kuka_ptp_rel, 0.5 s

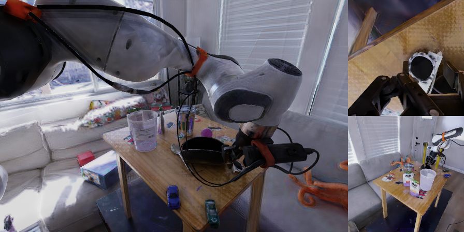R joints -24 19 -6 -98 24 117 -94, 610 -260 26, 20 27 -94, -81 59 0, 53. Camera 133 -456 400, 64 66 -39, 71 -71 -2

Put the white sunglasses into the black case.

PTP_REL {A1 0.09, A2 0.46, A3 0.15, A4 -0.21, A5 0.15, A6 0.70, A7 -0.08}
GRIP(53.3)
